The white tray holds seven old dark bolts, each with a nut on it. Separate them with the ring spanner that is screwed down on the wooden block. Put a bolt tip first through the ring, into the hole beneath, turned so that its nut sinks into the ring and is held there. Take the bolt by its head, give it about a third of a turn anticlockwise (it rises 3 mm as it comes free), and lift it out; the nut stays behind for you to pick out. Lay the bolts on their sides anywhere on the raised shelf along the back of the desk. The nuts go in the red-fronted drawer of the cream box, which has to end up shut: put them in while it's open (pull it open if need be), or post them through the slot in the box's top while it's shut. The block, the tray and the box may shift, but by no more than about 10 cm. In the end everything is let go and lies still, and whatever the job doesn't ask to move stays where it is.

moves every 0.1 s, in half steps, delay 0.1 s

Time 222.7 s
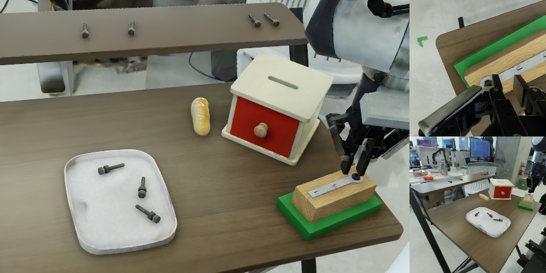C539 R582653426498600496400498497023e555515340

R534510543509502495500
R534512543510502497500
R534508545510502497500
R535502547511502496500
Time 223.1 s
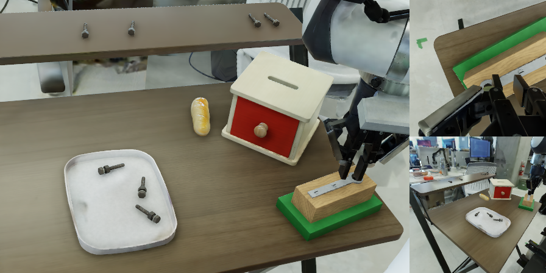C539 R581656426498600495400498497023e555516342

R536496548511502496500
R535494547511502496500
R535494547511502496500
R535494547511502496500
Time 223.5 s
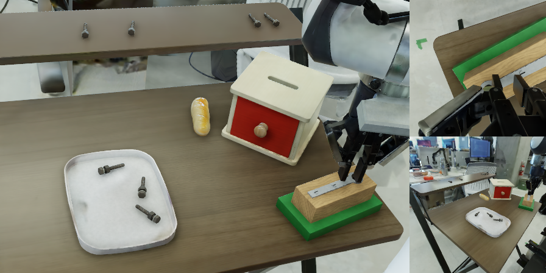C539 R582656426498600495400498497023e556516342

R532496540510502497500
R522500527508500498500
R509502516
R500502504
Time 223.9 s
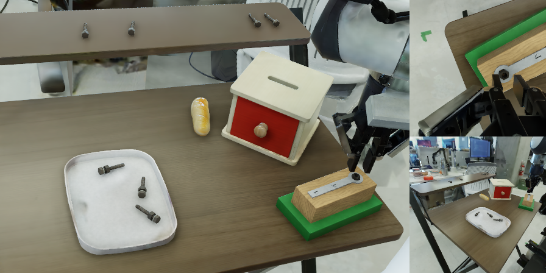C539 R586656431500600500400500497023e557518343

R496500500
R495498498
R496498497
R498498497
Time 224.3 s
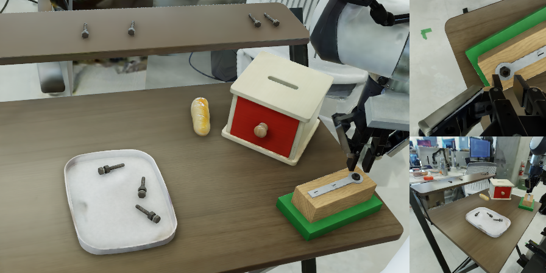C539 R586656432500600500400500497023e557518344

R498498497
R498498497
R498498497
R498498497
R498498497
R498500497
R500504496
R500508496
R501510497
R501514497
R500516500
R500518500
R500520500
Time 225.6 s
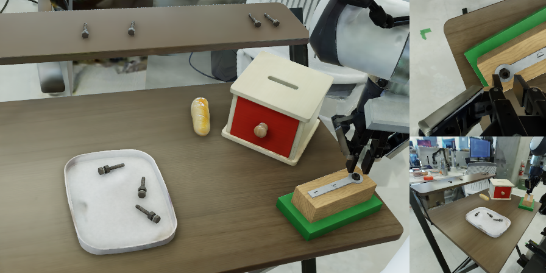C539 R586657432500600500400500497023e557519344

R500516500
R500514500
R499510503
R499508503
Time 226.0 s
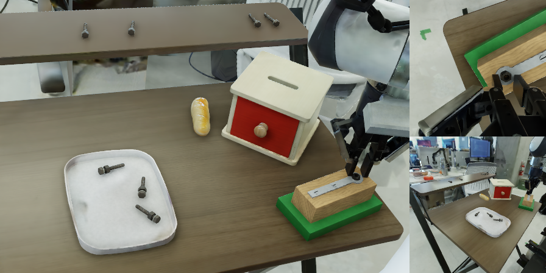C539 R586658432500600500400500497023e557519345

R499506503
R499506503
R499506503
R499506503
R501504502
hold
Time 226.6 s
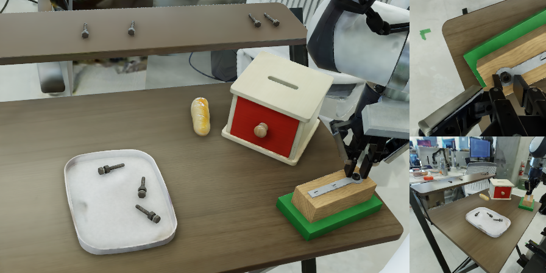C539 R586659432500600500400500497023e557519345

hold
hold
R501500502500502500478
R501500502500502500477
R501500502500502500480
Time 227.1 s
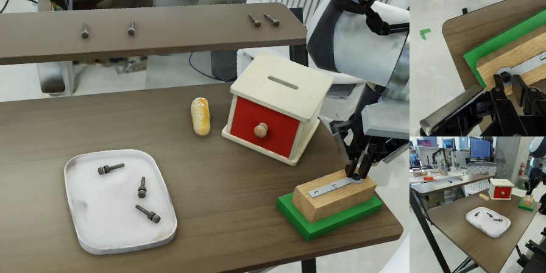C539 R586659432500600500400500497016e557519345

R501500502500500500489
R501500502500500500489
R501500502498500501489
R500488500
R500476500
R498452505504504500490
R496428509512506500490
R482406529525514500490
R469392543537520500490
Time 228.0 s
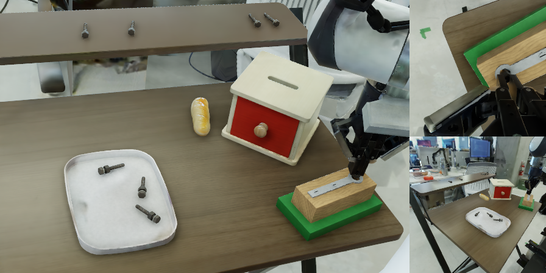C539 R586657434500600503400500498011e557518344

R453402543543524499490
R440420536543524499490
R436438534544524496490
R437450535543524494490
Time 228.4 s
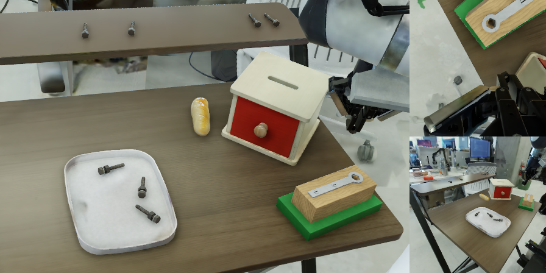C539 R581642446504596528401501511011e554513339

R439456539543526494490
R442460540542526493490
R448464543542526490490
R451470548542524490490
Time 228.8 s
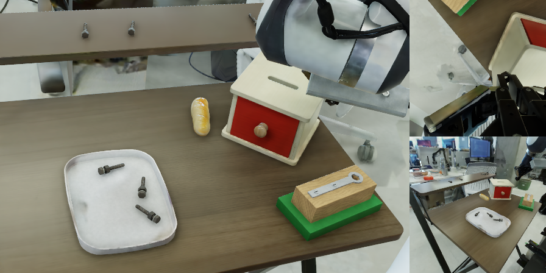C539 R573637454511588547402500522011e547513339

R451478555543524487490
R452484562542524485490
R453488568540524485490
R453490572537520484490
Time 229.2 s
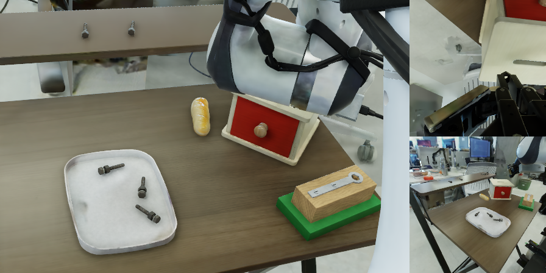C539 R566634462522575562406499534011e534519342

R466492563529514486490
R474496556524512486490
R483500551521510488490
R490496543517508490490
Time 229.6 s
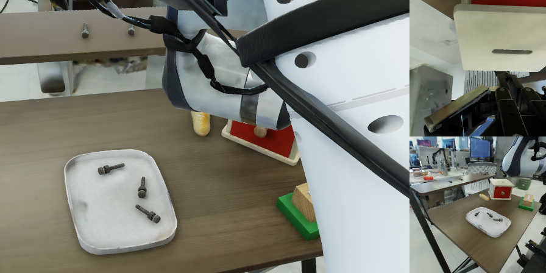C539 R559634469531565570409500541011e518530346

R491504533514506492490
R492510523510504494490
R495510516509504495490
R495504512505502497490
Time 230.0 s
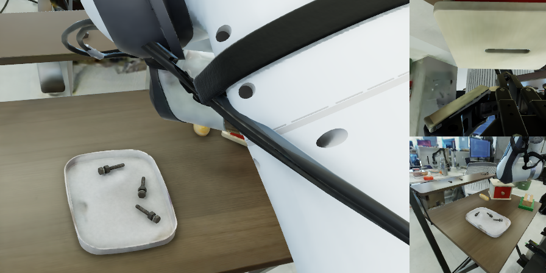C539 R558636473536560572410500544011e512538348

R494502510
R494502506
R494504506
R495508503
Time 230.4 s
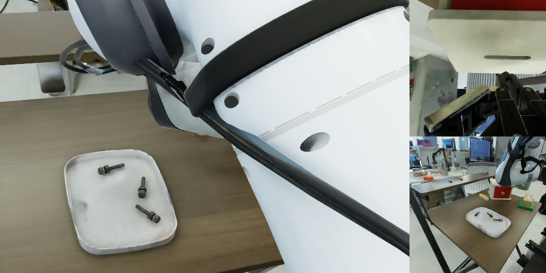C539 R559639474537558572411501545011e510541349

R495504503
R495500503
R493496504e489506497
R493494504e490504494
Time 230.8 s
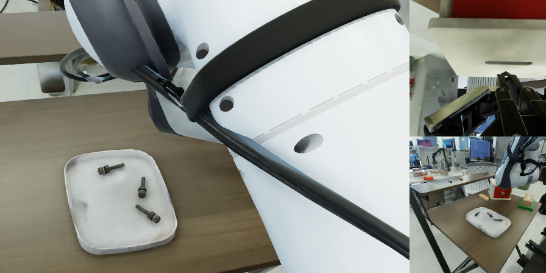C539 R559640474537558572411501545011e510543349

R493492504
R496496500
R496500497
R500502496
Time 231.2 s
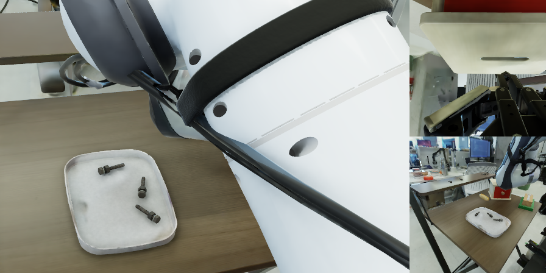C539 R558639475537557573411500545011e509543349

R501502493
R502504492
R502502495
R500502496
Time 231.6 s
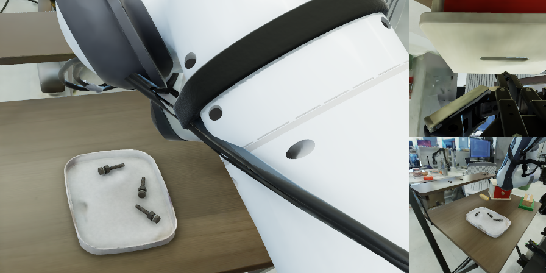C539 R558639475537557573410500545011e509543349

hold
hold
hold
R500504500
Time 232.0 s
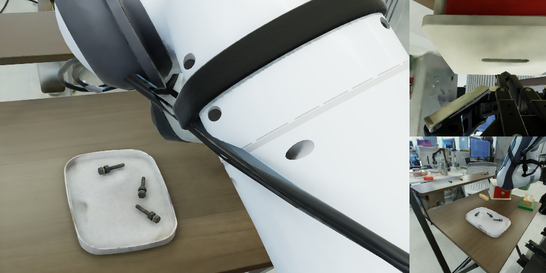C539 R558640474537557573411501545011e508543349

R500506500
R500510500
R500514500
R501516502
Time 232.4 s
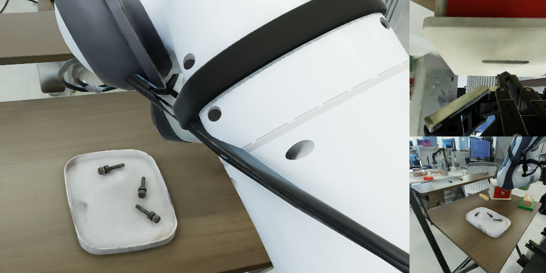C539 R558640474537558573411501545011e508544349

R501520502
R499520503
R498522505
R498518505
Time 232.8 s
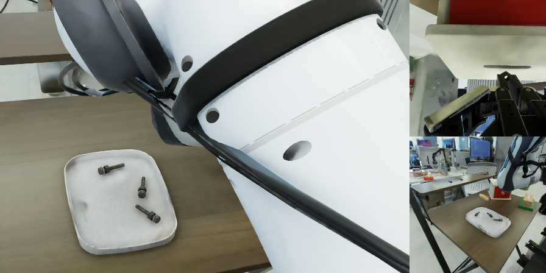C539 R558642473537558572411501545011e508544349

R498512508
R498508508
R497506511
R497504511
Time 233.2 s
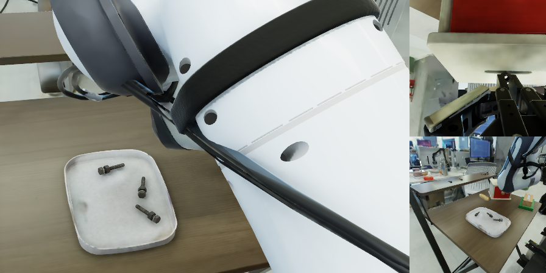C539 R558643473537559572411502545011e508545349

R497504511
R499504510
R501502511
R502502508
R503500505
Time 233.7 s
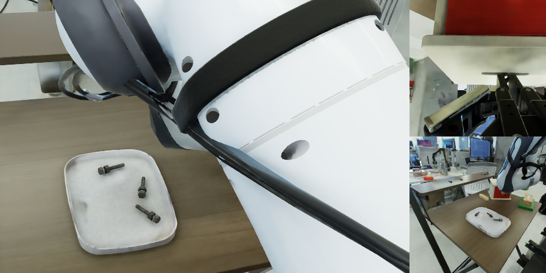C539 R558644474537559572411501545011e508545350

hold
hold
hold
R500498500502500499514
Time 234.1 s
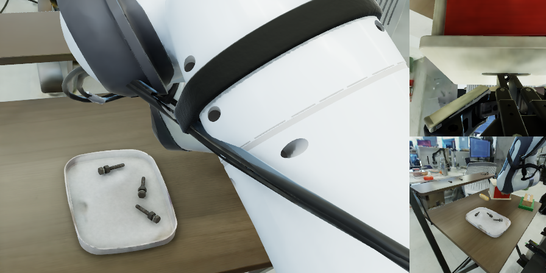C539 R558644474537558573411500545011e509546350

R499498498500500500511
R499498498500500500511
hold
hold
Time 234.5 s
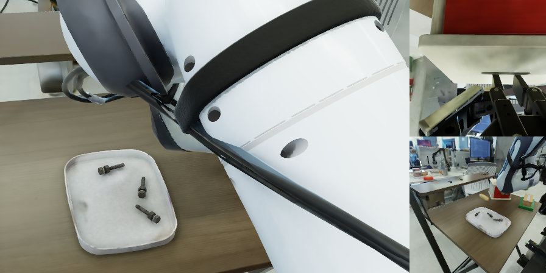C539 R558644474537557573411500545022e509546350

hold
hold
hold
hold
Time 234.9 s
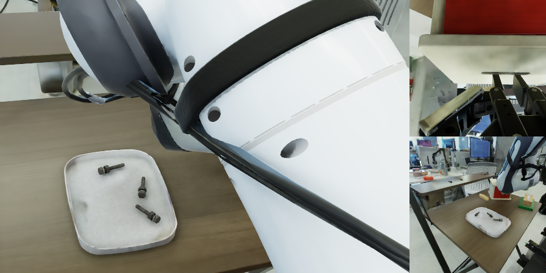C539 R558644474537557573411500545022e509546350

R499484494
R497468490
R492456486497494502500
R488448479492490502500
R477452467485480506500
R466460457477470508500
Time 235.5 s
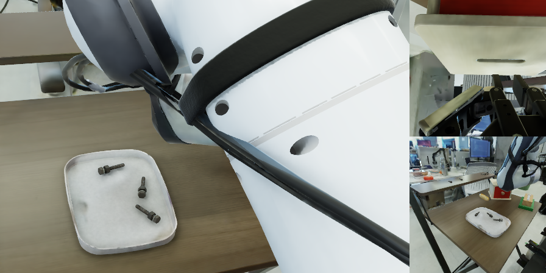C539 R556639475535557574409501542022e511542349

R455468449472462511500
R452470444467458511500
R449476442466458510500
R448484437464456509500
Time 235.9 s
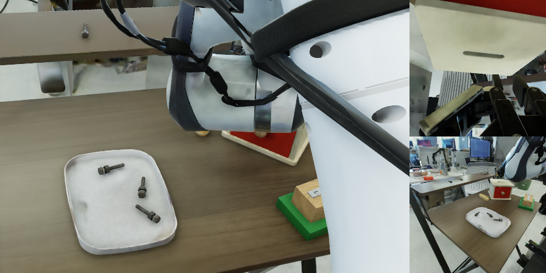C539 R549635472516567572402501521022e527527347

R449492439464458505500
R455498440464460502500
R462502441465460499500
R463508443467460498500
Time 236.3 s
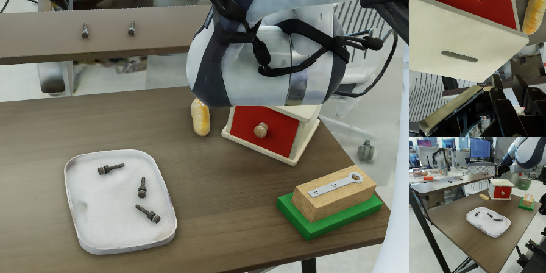C539 R540633467499577563400500499022e543518343

R467512445466460496500
R471514445467462494500
R470516450466460492500
R467516454465460490500
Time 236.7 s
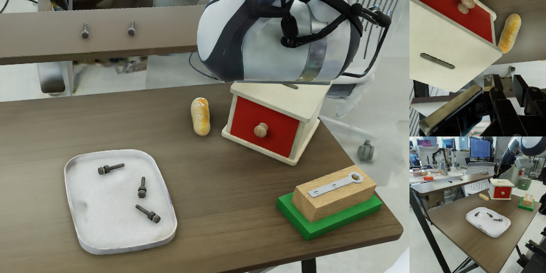C539 R534633462489585552402500480022e553514340

R466518457465458487500
R468518460465458487500
R468520460466456485500
R469522465468456484500
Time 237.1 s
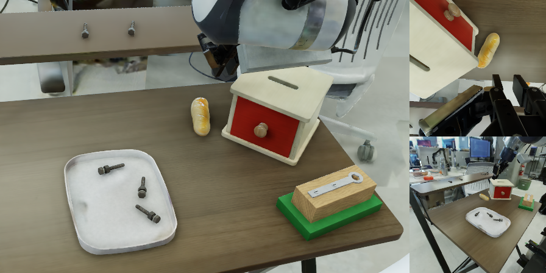C539 R527634457484592536409501459022e557514339

R470524467470456483500
R469528469470458483500
R470532471470458480500
R469534474469458478500
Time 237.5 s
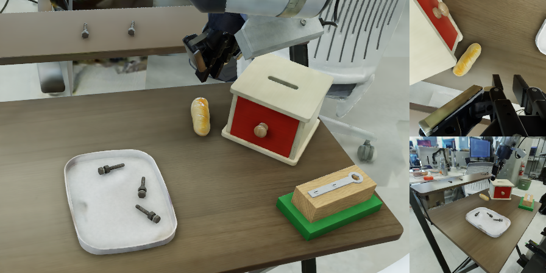C539 R521634452486597520422502438022e557514340

R467534475471458477500
R466534476473458476500
R466532476476458474500
R468532477477458472500
